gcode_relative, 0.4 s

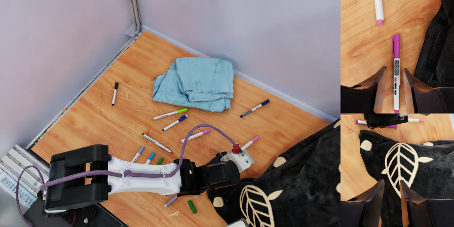R 218 -171 200, 66 42 -62, 74 -46 49, 24. L 349 -60 35, 63 -33 -70, -47 -88 0, 29. Camera 148 2 772, 36 24 -90, 54 -84 -1

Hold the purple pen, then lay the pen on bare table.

T1 G91 G1 X0.0 Y0.0 Z0.0 A0.0 B0.0 C0.0 S24.0
T2 G91 G1 X-0.6 Y0.4 Z-0.4 A0.1 B0.1 C-0.1 S27.6
